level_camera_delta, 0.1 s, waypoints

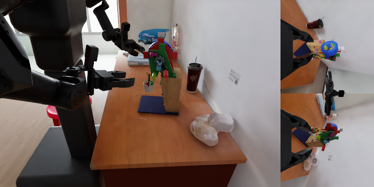R -47 301 635, 80 21 56, 58 -1 -82, 69. L -1 303 985, 62 21 -75, -77 0 -64, 49. Camera 552, 0 51 86, 100 1 0

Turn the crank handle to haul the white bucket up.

R500502500500499500501 L500500501500500500501
